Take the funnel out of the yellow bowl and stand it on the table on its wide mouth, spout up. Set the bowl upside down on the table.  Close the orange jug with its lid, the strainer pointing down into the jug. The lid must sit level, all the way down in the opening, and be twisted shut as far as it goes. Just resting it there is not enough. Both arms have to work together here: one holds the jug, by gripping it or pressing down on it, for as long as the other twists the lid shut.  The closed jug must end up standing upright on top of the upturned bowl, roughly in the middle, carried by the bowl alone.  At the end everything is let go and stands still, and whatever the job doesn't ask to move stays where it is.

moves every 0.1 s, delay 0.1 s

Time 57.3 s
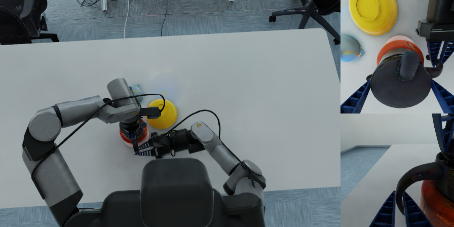C572 R466818308405521478477501597012e566772276 L465798333501600501520501402097e417700301

L499503500
L499504500
L499505500
L499504500
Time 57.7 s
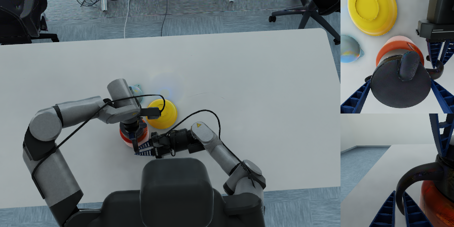C572 R466817308405521478478501597012e566772276 L465799333501600501520501402097e417701301

L499504500
L499505500
L499505500
L499503500
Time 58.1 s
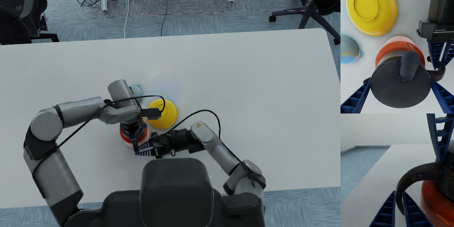C572 R466817308405521478478501597012e566772276 L465801333501600501520501402097e417702302

L499502500499516501490
L499502500499532501490
L499501500500544501490
L499501500501552500490e493511499
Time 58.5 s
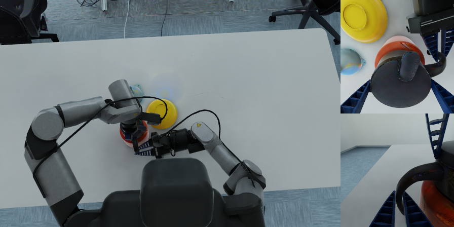C572 R466817309405521478478501597012e566772276 L465801333500600500478500403097e417703302

L499501500500554500490e491512498
L499501500500553500490
L500501500500548500490
L499501501500543500490
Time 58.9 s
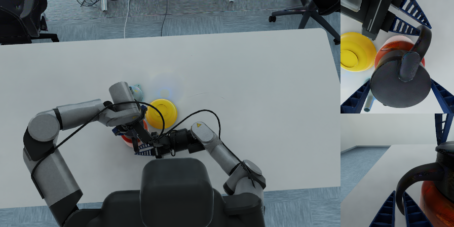C572 R466817309405521478478501597012e566772276 L464801333500600499415500447097e415706301

L499501501500532500490
L499501501501523500490
L500501501501512500490
L499501501501503500490
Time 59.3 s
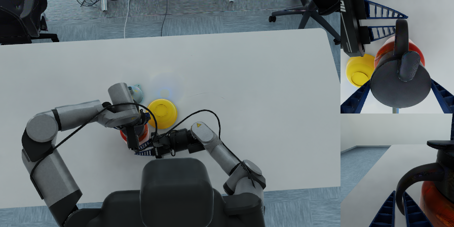C572 R466817309405521478478501597012e566772276 L465801333500600500402500480097e414706301

hold
hold
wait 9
R500500500500500500514
R500500500500500500514
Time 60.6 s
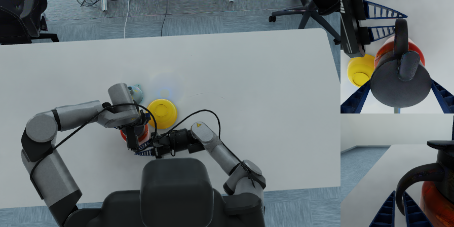C572 R466817308405521478478501597013e566772276 L465801333500600500402500480097e414706301

R500501501500500500511
R500501504
R500501504
R500500503
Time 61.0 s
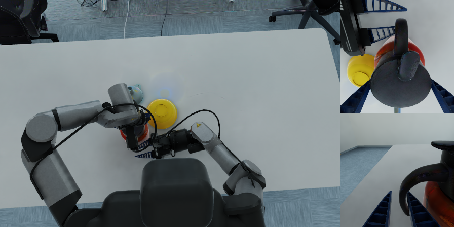C572 R466817308405521477477501597025e566772276 L464801333500600501402500481097e414706301

hold
R505499502 L500496499
R509498503 L500491499
R512498503 L501487500
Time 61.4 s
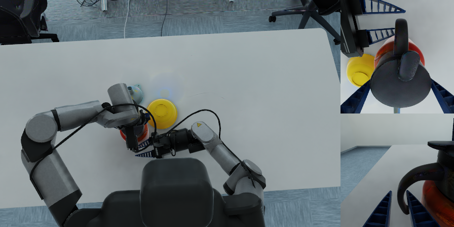C572 R467817309405521478477501597025e567771276 L463800332499600500402499480097e414705300

R512498502 L503485502
R513498501 L504484503
R513499501 L504484502
R512497501 L505484502
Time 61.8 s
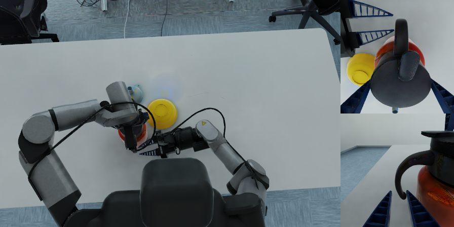C572 R471816310405521478477500597025e570771276 L463797333499600500402499480097e413703300

R511495502 L505484502
R511495501 L504484502
R511495501 L504484502e502485498
R510494501 L504484502e503484498
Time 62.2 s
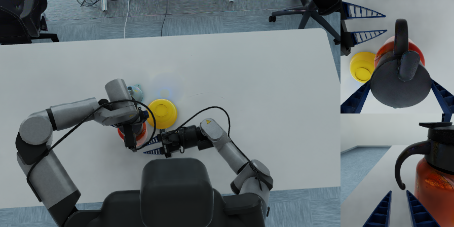C572 R476813311405521478477501597025e574770276 L463791332499600499402499480097e413700299

R509492501 L503484502
R508491500 L503485502
R508491500 L503485501
R508491501 L504484502
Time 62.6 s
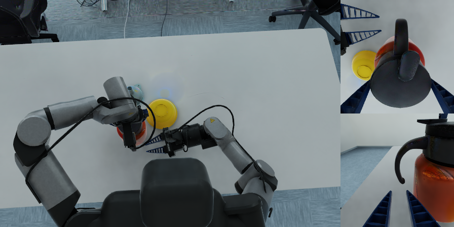C572 R478810312405521477477501597025e577769276 L463788332499600500402499480097e413697298

R508491501 L504484502
R505495500 L505489502e503489498
R502500499 L504493502e503491499
L503496502
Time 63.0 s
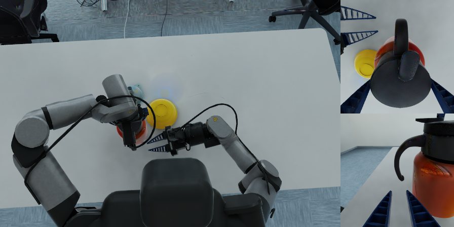C572 R480807312405521478477500597025e579767276 L463784333499600500402499480097e413694298

L503496502
L504496502
L504496502
L503497501
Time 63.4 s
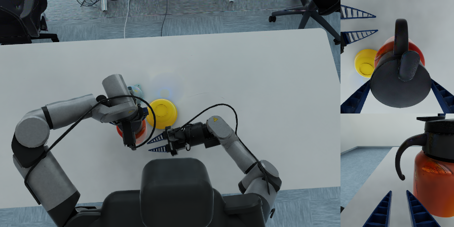C572 R480807312405521478477501597025e579768276 L464784333499600500402499480097e413693297

L502498501
hold
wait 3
L501500502499501500490e502501501
L505500507499503500490e507502504
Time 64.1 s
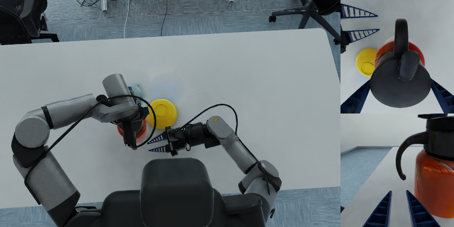C572 R480807312405521478477501597025e579768276 L464783333500600500402500481097e414693298

L509501513500505500490e514503507
L514501519500508500490e521504510
L518502524499510501490e528505512
L521502526499511501490e533507513
